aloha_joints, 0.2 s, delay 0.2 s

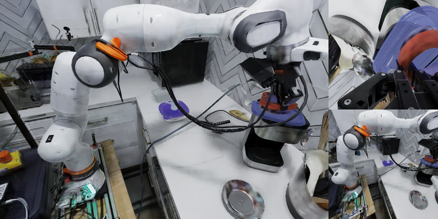R joints -20 22 -9 -69 5 111 -3, 674 -341 301, 27 -16 -95, 46 89 -2, 12. Camera 139 -568 602, 35 74 -57, 90 -44 -2
[-0.351, 0.387, -0.164, -1.196, 0.081, 1.935, -0.045, 0.14]

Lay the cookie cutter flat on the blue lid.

[-0.354, 0.393, -0.167, -1.211, 0.080, 1.974, -0.044, 0.00]
